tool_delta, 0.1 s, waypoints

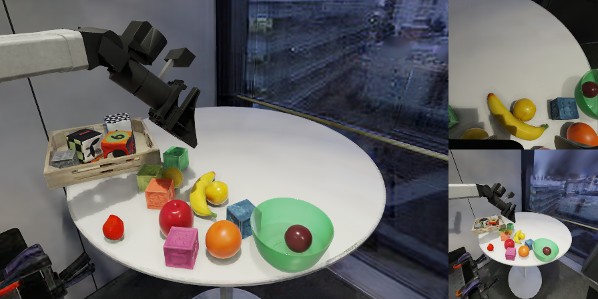R -85 279 558, 69 68 23, 48 -19 -86, 74. Camera 455, 0 48 88, 100 0 0

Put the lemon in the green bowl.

R464432482493489498499
